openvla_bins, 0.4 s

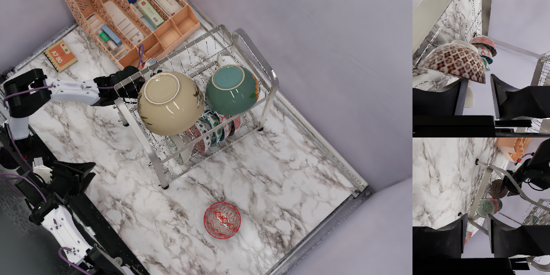R -360 100 1444, 31 -57 76, 17 -76 -63, 38. L -95 -118 1537, 93 2 38, 34 -46 -82, 49. Camera 1592, 0 -25 -97

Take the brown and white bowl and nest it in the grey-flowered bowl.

128 128 128 128 128 128 115 129 128 128 128 128 128 147
